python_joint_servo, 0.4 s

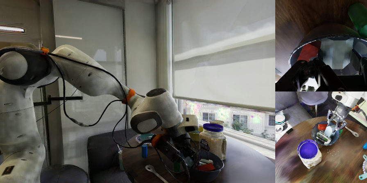R joints -1 -4 -15 -134 18 160 -28, 594 -160 71, 51 0 -86, 4 100 3, 51. Camera 156 -548 397, 44 90 -6, 90 -44 -2
arm.servo_j([-0.014, -0.063, -0.261, -2.340, 0.316, 2.784, -0.485])
arm.gripper.move(0.051)

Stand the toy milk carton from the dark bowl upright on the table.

arm.servo_j([-0.002, -0.047, -0.203, -2.014, 0.158, 2.363, -0.380])
arm.gripper.move(0.011)
